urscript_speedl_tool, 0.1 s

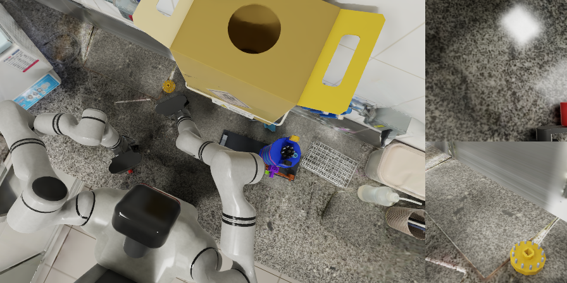R -149 906 268, -30 71 63, 91 1 42, 48. L -307 915 42, -1 98 -21, -89 -11 -43, 16. Camera 933, 0 99 11, 100 0 0

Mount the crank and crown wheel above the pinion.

speedl(in_tool([0.035, -0.006, 0.013, 0.00, 0.04, 0.02]), a=5) # right
rq_move(0) # right
speedl(in_tool([-0.004, 0.002, -0.016, 0.00, 0.00, 0.00]), a=5) # left
rq_move(255) # left
